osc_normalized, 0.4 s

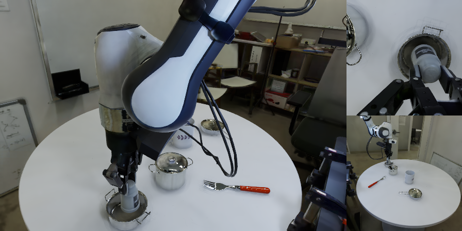R 549 287 103, 0 0 -100, -30 95 0, 31. Camera 241 534 488, 54 -71 -46, -78 -62 5

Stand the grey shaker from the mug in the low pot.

[0.002, -0.001, -0.098, 0.000, 0.000, 0.000, 0.99]
